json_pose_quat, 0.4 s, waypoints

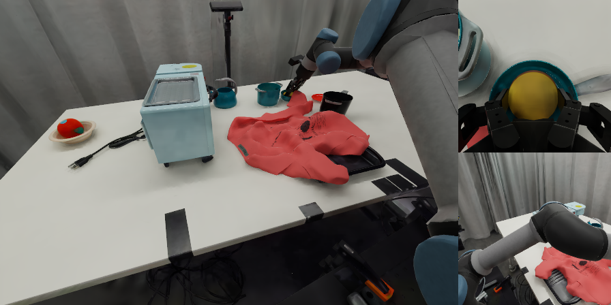R 894 -277 31, 39 15 -91, 35 -94 -1, 61. Camera 145 386 407, 72 -29 -63, -40 -92 -4
{"arm": {"position": [0.894, -0.277, 0.031], "rotation": [0.040, -0.962, -0.171, -0.208], "gripper": 0.061}}

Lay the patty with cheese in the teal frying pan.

{"arm": {"position": [0.894, -0.279, 0.029], "rotation": [0.038, -0.963, -0.170, -0.207], "gripper": 0.076}}
